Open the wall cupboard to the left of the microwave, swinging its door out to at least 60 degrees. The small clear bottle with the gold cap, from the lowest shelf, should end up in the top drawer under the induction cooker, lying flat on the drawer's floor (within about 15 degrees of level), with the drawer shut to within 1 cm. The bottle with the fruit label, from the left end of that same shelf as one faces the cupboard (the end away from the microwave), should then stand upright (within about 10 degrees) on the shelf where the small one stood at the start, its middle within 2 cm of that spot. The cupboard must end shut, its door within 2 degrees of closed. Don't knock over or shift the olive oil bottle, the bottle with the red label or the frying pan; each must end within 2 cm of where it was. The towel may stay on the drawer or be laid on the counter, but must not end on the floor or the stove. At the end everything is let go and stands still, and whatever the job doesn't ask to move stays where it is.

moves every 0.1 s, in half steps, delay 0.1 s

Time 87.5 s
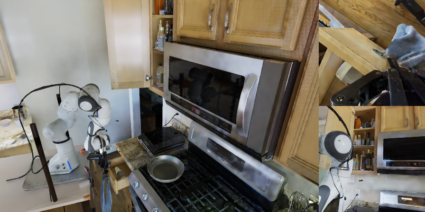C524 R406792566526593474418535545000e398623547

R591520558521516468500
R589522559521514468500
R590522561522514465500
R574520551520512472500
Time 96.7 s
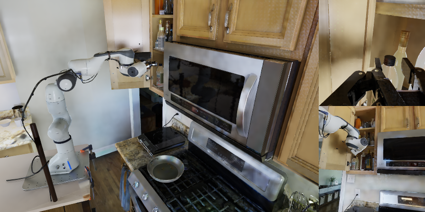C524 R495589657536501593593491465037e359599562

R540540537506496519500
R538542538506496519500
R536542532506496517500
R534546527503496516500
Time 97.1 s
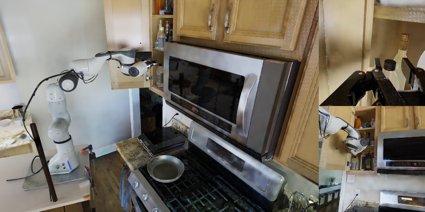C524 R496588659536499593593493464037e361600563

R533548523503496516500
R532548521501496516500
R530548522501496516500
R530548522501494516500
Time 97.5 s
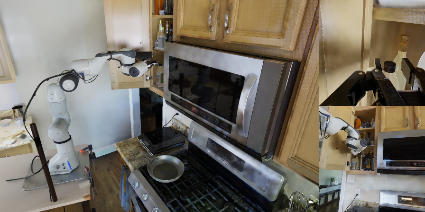C524 R497588660536498593593495464037e362600564

R527548518500496513500
R523540513499496509500
R515526506497496505500
R504510501
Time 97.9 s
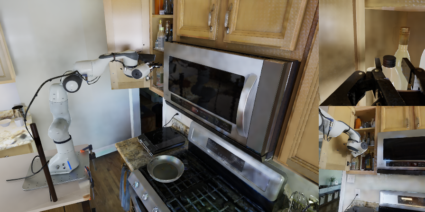C524 R500594662535499594594500465037e366602564

R496500499
R491494497
R489496497
R491500497
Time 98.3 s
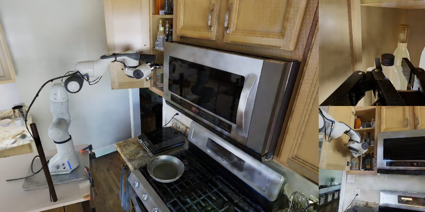C524 R501594663534500594594500466037e367602565

R492504496
R494504496
R494504496
R494504496
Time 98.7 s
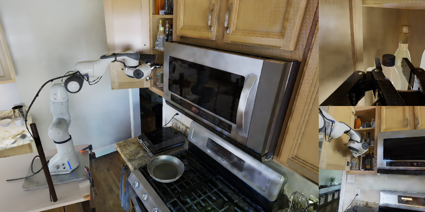C524 R501594663533500594594500467037e367602565

R495504497
R495504497
R495504497
R497502499
hold
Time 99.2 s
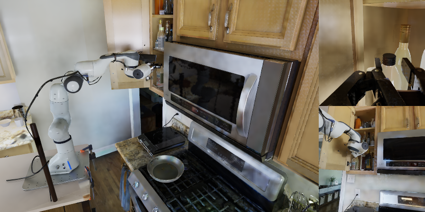C524 R500594662534501594594500466037e367602564

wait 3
R522500522502502499500
R540498539
R544498542
R549496553
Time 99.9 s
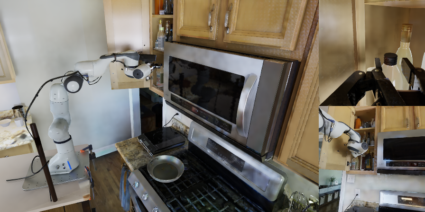C524 R501595665533501594594499467037e368603565

R549494558
R547492558503506501500
R541490547504506501500
R539488542504506501500
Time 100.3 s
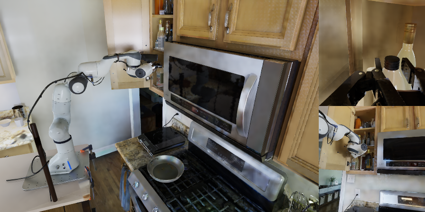C524 R504596671533502594594499467037e373605568

R539488534504504501500
R537488530504504501500
R535490528505504503500
R534492525505506503500
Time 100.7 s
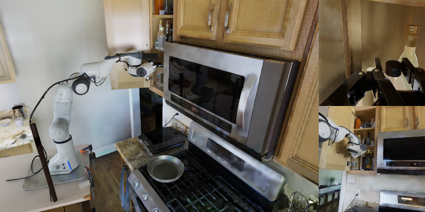C524 R505595675533502594594499467037e375607569

R532492525505506503500
R530492528504506501500
R530490526504504501500
R528492520
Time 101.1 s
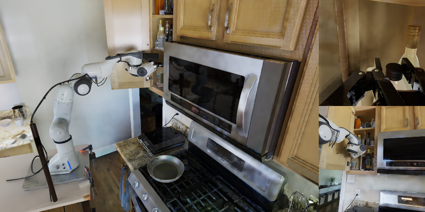C524 R506595677534502594594499466037e377608570

R525492517
R522494516
R521494514
R521494514
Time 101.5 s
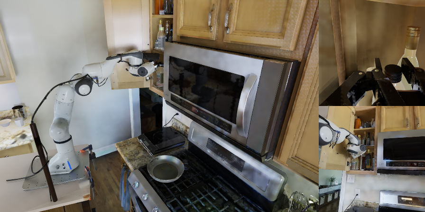C524 R507595677534501594594499466037e379609571

R519494513
R511494509
R508494504
R502494499
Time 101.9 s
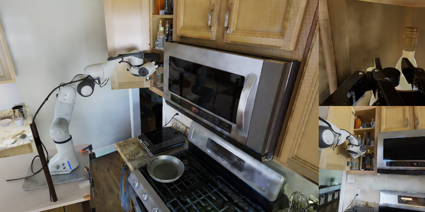C524 R509595679535500594594500465037e380610572

R499496498
R499498496
R499502496
R499502496
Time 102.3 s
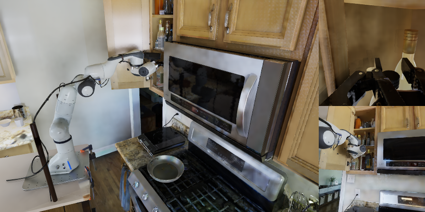C524 R510594679535500594594500465037e381611572

R499502496
R499504496
R499502496
R499502496
R499502496
R499510496
R497518497
R497522497
R497520497
R498520494
R496520495
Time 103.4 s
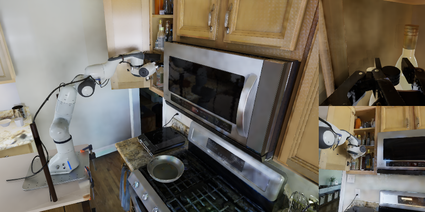C524 R510596680535501594594501465037e381611572

R496520495
R496514495
R496508493
R496502493
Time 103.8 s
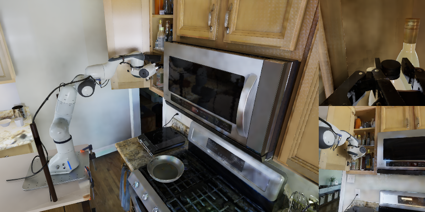C524 R510599680535502594594501465037e381611572

R496500493
R496498493
R496498493
R496498493
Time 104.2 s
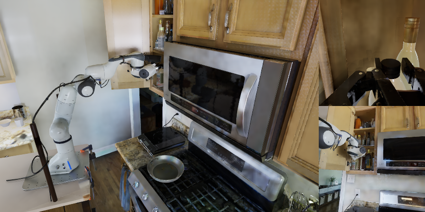C524 R510599680535501594594501465037e381611572

R494498496
R495498497
R496498499
R496498499
